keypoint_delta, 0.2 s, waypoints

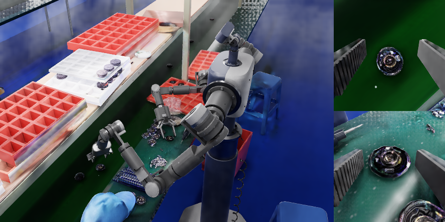R 15 1274 1588, 26 53 -81, -95 0 -31, 63. L -360 1223 1345, -24 85 47, 89 0 45, 63. Camera 1289, 0 56 83, 100 0 0

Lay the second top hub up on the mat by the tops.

R501477499505500503494500499 L500500500504500502496500498
